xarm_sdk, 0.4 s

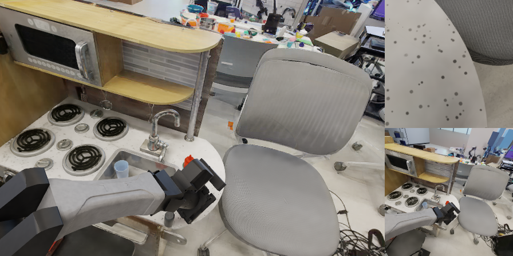R 520 -353 15, 49 -34 -81, -57 -82 0, 34. Camera 216 -368 636, 72 14 -68, 31 -94 14
arm.set_servo_cartesian([519.5, -353.1, 14.6, 179.7, -36.3, -34.3])
arm.set_gripper_position(388)

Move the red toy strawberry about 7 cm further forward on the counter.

arm.set_servo_cartesian([566.0, -363.9, 42.7, 180.7, -51.6, -28.1])
arm.set_gripper_position(263)
